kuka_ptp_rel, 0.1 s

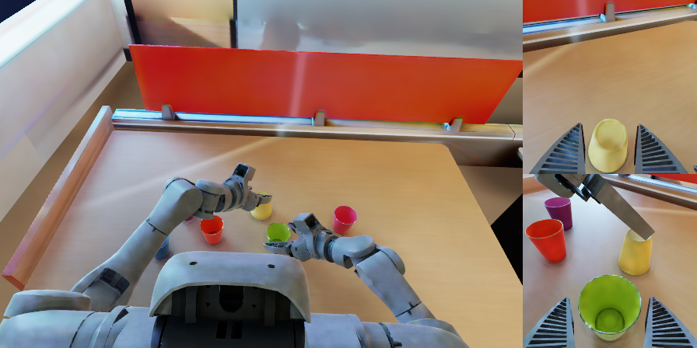R joints -65 -39 -10 -129 20 -50 22, 467 -86 69, 54 54 -65, 71 -71 0, 102. L joints 31 20 29 -111 -51 67 24, 600 -18 113, 61 -38 -69, -48 -87 5, 70. Camera -84 -17 959, 68 0 -74, 3 -100 3

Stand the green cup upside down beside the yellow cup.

R: PTP_REL {A1 -0.11, A2 0.00, A3 0.09, A4 -0.11, A5 0.01, A6 -0.02, A7 -0.04}
R: GRIP(90.9)
L: PTP_REL {A1 1.57, A2 0.75, A3 -2.25, A4 -1.22, A5 -1.56, A6 -0.28, A7 -1.14}
L: GRIP(72.1)
